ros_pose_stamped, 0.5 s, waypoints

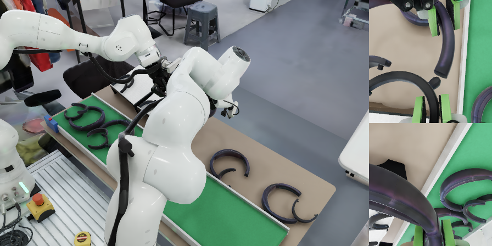R 581 -68 232, -17 44 -88, -90 -43 -4, 14. L 578 34 254, 11 -52 -85, -97 -23 2, 13. Camera -104 -720 1051, 52 52 -67, 71 -71 0
right_pose: {position: {x: 0.5808, y: -0.0685, z: 0.2324}, orientation: {x: -0.822, y: 0.515, z: 0.194, w: 0.145}}
right_gripper: {position: 0.0143}
left_pose: {position: {x: 0.5776, y: 0.0343, z: 0.2540}, orientation: {x: 0.755, y: -0.594, z: 0.213, w: 0.178}}
left_gripper: {position: 0.0132}

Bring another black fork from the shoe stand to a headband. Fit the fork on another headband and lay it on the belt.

right_pose: {position: {x: 0.5808, y: -0.0693, z: 0.2307}, orientation: {x: -0.821, y: 0.516, z: 0.195, w: 0.147}}
right_gripper: {position: 0.0004}
left_pose: {position: {x: 0.5777, y: 0.0335, z: 0.2525}, orientation: {x: 0.755, y: -0.593, z: 0.215, w: 0.180}}
left_gripper: {position: 0.0001}
